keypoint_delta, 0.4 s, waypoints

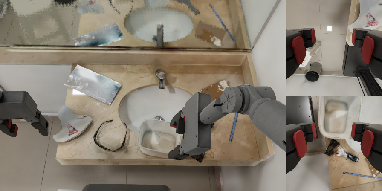R 130 998 354, -19 97 13, 10 -11 99, 106. L -457 1024 400, -1 100 0, 100 1 -1, 106. Camera 1155, 1 88 48, 100 -1 0

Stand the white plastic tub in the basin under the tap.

R446513463493502512509499500 L500500500500500500500500500
